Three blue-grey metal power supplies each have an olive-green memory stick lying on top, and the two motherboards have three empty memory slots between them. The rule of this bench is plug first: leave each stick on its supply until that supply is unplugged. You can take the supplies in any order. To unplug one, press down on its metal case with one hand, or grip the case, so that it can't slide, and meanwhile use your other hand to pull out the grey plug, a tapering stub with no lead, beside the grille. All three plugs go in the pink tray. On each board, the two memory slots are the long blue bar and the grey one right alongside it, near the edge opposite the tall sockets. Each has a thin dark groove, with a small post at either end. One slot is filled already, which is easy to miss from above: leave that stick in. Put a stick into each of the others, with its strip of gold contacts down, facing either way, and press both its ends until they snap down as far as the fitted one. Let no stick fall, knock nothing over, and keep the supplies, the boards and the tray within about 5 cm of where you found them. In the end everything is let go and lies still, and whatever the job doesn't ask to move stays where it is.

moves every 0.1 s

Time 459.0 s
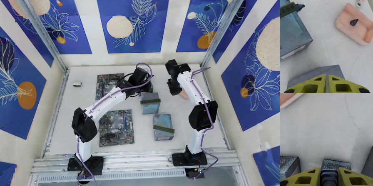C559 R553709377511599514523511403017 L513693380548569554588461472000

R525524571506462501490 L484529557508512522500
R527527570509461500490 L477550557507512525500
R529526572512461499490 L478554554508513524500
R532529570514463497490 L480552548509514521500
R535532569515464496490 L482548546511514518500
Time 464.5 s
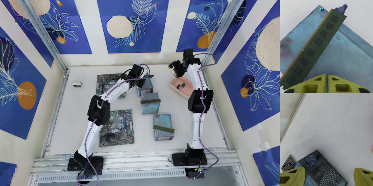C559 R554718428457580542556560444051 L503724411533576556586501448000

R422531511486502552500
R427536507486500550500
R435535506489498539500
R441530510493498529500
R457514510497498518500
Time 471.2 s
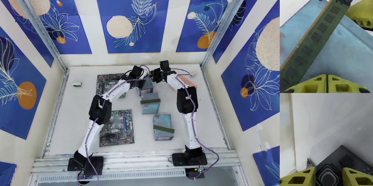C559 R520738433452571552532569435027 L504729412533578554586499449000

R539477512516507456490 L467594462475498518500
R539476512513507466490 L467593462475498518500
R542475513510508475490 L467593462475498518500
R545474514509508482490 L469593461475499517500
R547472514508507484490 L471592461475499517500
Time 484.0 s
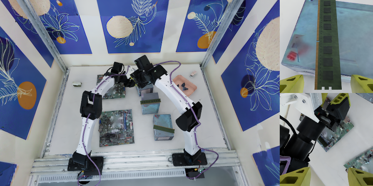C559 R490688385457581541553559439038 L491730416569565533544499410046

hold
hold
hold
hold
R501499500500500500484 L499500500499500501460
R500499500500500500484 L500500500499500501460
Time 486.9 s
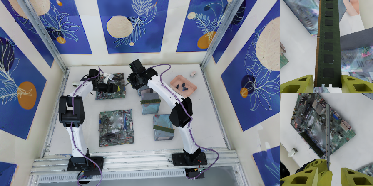C559 R483706392459583538554556437023 L466719387587548514550422461026

R487513512503500502500 L502480493500501493490
R491502507504500502500 L501481494501501494490
R493501506503500502500 L501481495502501494490
R493502505503500502500 L500483496502501495490
R494502504 L499488498502501497490
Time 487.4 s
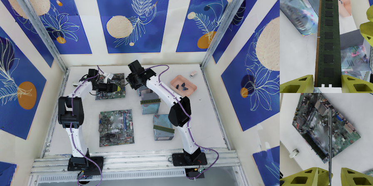C559 R481707394457581540553558439023 L466714386589544513545420461026

R495504503 L499495500
R497504501
R499504500
R501505500
R502504500
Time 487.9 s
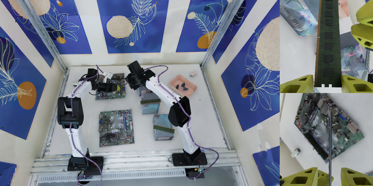C559 R480708394456580541553560439023 L466713386590542513544419460026

R502502500
hold
hold
hold
hold
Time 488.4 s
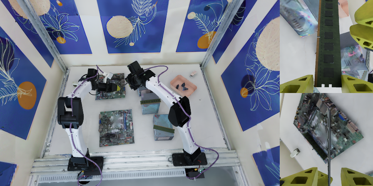C559 R480708394456580541553559439023 L466713386590542513544420460026

hold
R498503502
R495506503501500499500
R494507503
R493508504
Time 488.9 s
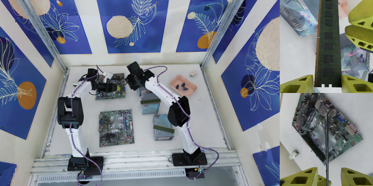C559 R479710395457581541553559439023 L466713386590542513544420460026

R493506504
R494503505
R494502506
R493501506
R493499506
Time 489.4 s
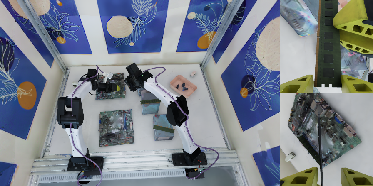C559 R478714395459582540554557439023 L466713386590542513544420460026

R494496505
R494493504503499501500
R495491504503500501500
R495491504503499501500
R495491504503499502500
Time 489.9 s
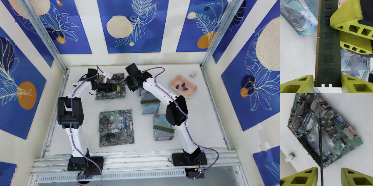C559 R477715396458581541554558439023 L466713386589543513544420460026

R496492503
R498495501
R499496501
R499497500
R499497500
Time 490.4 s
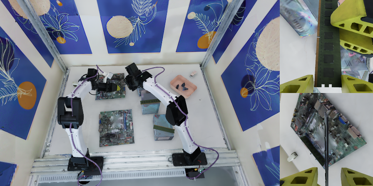C559 R477714397458580542553559440023 L466713386589543513544420460026

R499497500
R500497500
R500498499
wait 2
R500499499500500500478
R500499499500500500478
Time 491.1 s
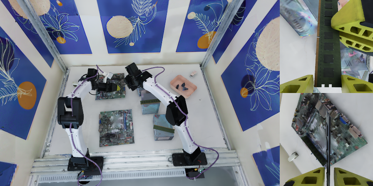C559 R477713397457580542553560440005 L466713386589543513544420460026

R500499499500500500492
hold
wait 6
L500501500500500500522
L500501500500500500522
L500501500500500500519
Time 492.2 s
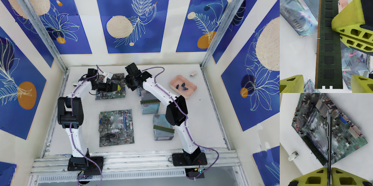C559 R476713396457580542553560440002 L466713386589543513544420460046

hold
R502500501
R502500501
R502500501
R502500501
R513503501499500499499 L487494498
R523505501 L475487496
R509495488497491492499 L471477485498498505500
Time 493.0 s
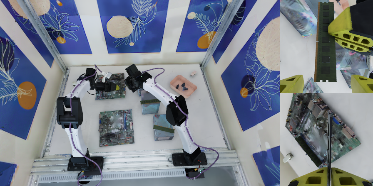C559 R479717395460583539556556439002 L462712387589543515545421459046

R491475479498482488499 L475470473494497510500
R480474461496474484499 L490465452491495517500
R482507438489470477499 L500453439492493523500
R499562422478472467499 L500448430494489526500
R513590424472475462499 L500457424492486526500
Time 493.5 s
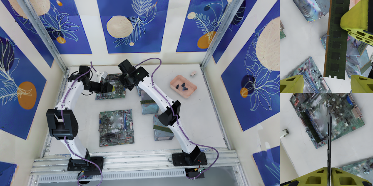C559 R471705383462587531577548458002 L459697372576562520565432466046

R519590423472474462499 L490474424490482525500
R519573427477472465499 L480488426489477525500
R504540429488466474499 L474496433490476523500
R489517432496460482499 L472496439493477521500
R493527439496463483499 L477500459495482514500
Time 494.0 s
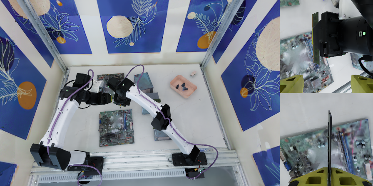C559 R468723357484599506598516488002 L455688349552580530585450484046

R503538448495468483499 L483505475495487509500
R513543469496479486499 L489510486495492506500
R509532490500488494499 L493509490496495504500
R503515500502494499499 L499500496
R499502502503496501499 L501499497
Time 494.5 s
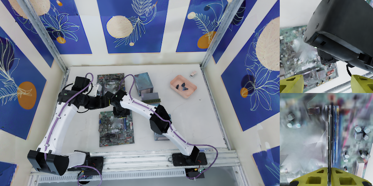C559 R471739346499600498600501509002 L452690344544585529589455493046

R498492502503497502499 L500499497
R501492500502498500499 L499498498
R503492498 L499498498
R504492498
R504492497
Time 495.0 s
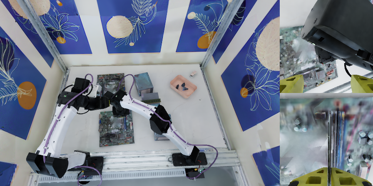C559 R470739347497600500599503510002 L452689344544584531589456494046

R504493497
R504495497
R504499497
R505503497
R504503498
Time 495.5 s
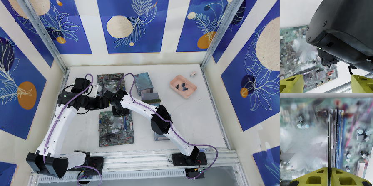C559 R470737347497600501599503511002 L452690344544584531589456494046

R503503498
R502503499
R500503500
R500503500
R500503500
R500503500
R500503500
R500503500
R500503501
R500503500
R500503500
R500505499 L492500503499496500500
R500508498501500500499 L483500506499493500500
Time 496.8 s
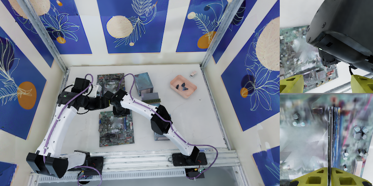C559 R471738346499600500599501511002 L451690344544584532589456494046

R499509498 L477500508500491500500
R496505500503500502499 L475500509500490500500
R491497503505500504499 L479500507500491500500
R490493504505500505499 L485500504500494500500
R491490505505501505499 L487499504500494500500
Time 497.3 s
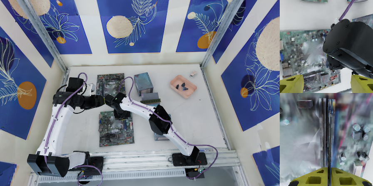C559 R473743344503600499599497512002 L444690346540584536590456503046

R492489505504501505499 L487499504500495500500
R491489505504501505499 L487499504500494500500
R491488505504501505499 L486499504500494500500
R491488505504501505499 L487499504500495500500
R491489505504501505499 L487499504500495500500
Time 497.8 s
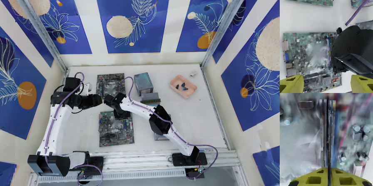C559 R473743344503600499599497512002 L441690347539584537589456507046

R492490504503501504499 L491499503500496500500
R496494502502501502499 L494499502
R499498501 L495499502
L495499502
L495499502
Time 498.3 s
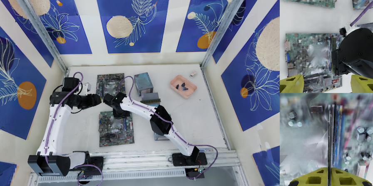C559 R471740345499600502599500512002 L440690348538584538589456509046

L496499501
L498499501
hold
hold
R502501499
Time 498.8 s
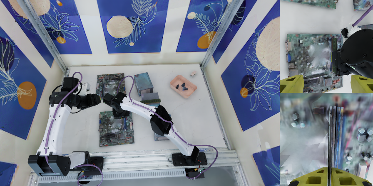C559 R470740345498600503599501511002 L439690348537584539589456510046

R502502499
R502502499
R502502499
R503505499
R503507498498500498499
R503510498498500498499
R504512498498500497499
R504515497497500497499
R504518497497500496499
R504518497497500496499
R504517497497500496499
R504517497497500496499
R505517497497500496499
R504517497497500496499
R504517497497500496499
R504517497497500496499
R504515497497500497499
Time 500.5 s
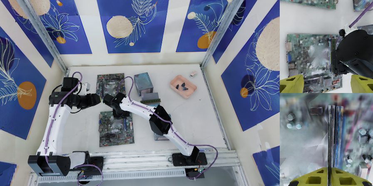C559 R471742345501600502599499511002 L439689348537584539589456510046

R503509498
R501504499
R501503499
R501503499
R501503499
R501502499
R501502499
R500502498
R500502498
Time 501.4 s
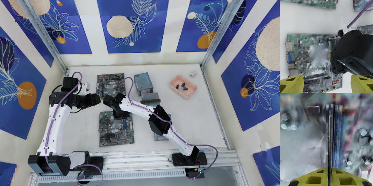C559 R471744345502600501599498511002 L439689348537584539589456510046

R500501499
R501501499
hold
R501500499500500500514
R501499500500500500513
R500496500501500500510
R496489502502500502500
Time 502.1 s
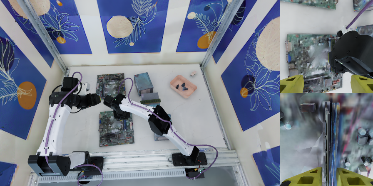C559 R472745344503600500599497511014 L439689348537584539589456510046

R495483503503500504500
R495476504503500505500
R494472505504500506500
R494468505505500507500
R494468505505500507500
R494469505505500507500
R494469505504500507500
R494469505504500507500
R494469505505500507500
R493469504505500507500
R494471504504500506500
R496479504503500505500
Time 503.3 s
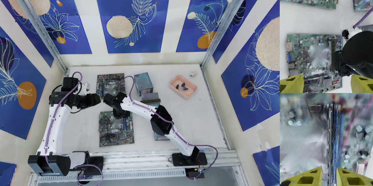C559 R471739345498600503599501511014 L439689348537584539589456510046

R497490503
R498497502
R498500501
R498500501
hold
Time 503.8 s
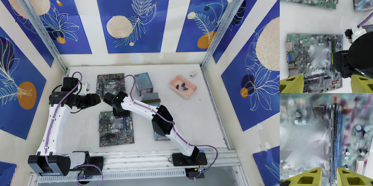C559 R471737345497600504599503511014 L439689348537584539589456510046

hold
hold
R500502500
R500502500
R500502500
R501502500
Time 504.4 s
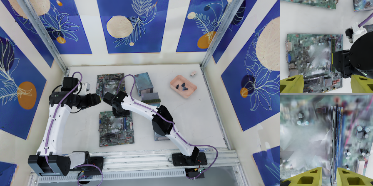C559 R470736346496600504599504511014 L439689348537584539589456510046

R501503499
R501503499
R501503499500485498540
R501503498501470497540
R502503498501450496540
R503504497502436495540
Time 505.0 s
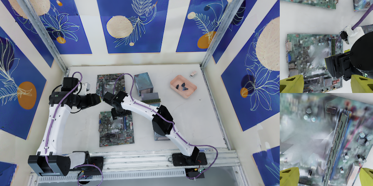C559 R470736346496600505592502539073 L439689348537584539589456510046

R503504496502427495530
R504505496502422494510
R504505495502424494500
R504505495502426494500
R504505494501436494500
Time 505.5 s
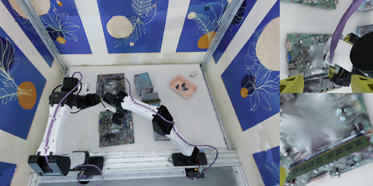C559 R470736346496600505529497596092 L439689348537584539589456510046

R504505494501445494500
R504505494500463495500
R503505494500478496500
R503505495500488497500
R503505495500493497500
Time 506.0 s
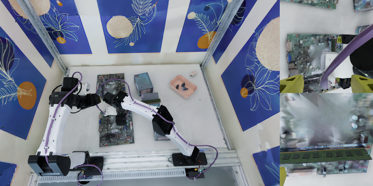C559 R470736346496600504492496600092 L439689348537584539589456510046

R503505495499496497500
R503505495499497497500
R503504495499498497500
R503504496
R503504498
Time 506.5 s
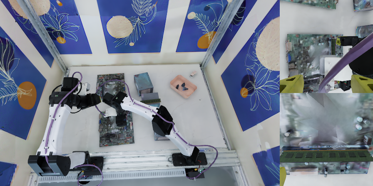C559 R471736344497600504489496599092 L439689348537584539589456510046

R503504499
R502504500
R501504500
R501504500
R501504500
R501504500
R501504500
R501503500
R501504500
R500503500
R500503500
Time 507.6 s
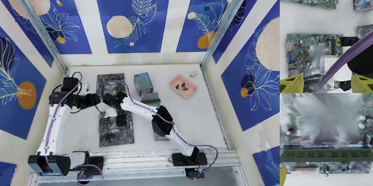C559 R471736344498600503489497599092 L439689348537584539589456510046

hold
hold
R500498501
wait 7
R500502500
R500506500498501500500
R501508500
